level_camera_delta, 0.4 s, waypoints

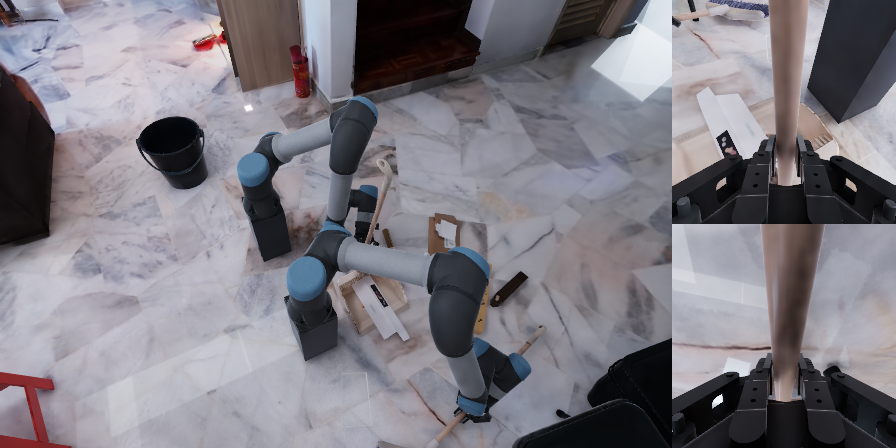R 435 1396 211, -51 77 -38, 63 3 -78, 18. L 104 1256 754, -10 61 -79, -99 -8 7, 17. Camera 1451, 0 80 60, 100 0 0

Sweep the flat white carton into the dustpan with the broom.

R505524495491502498482 L500500500500500500483
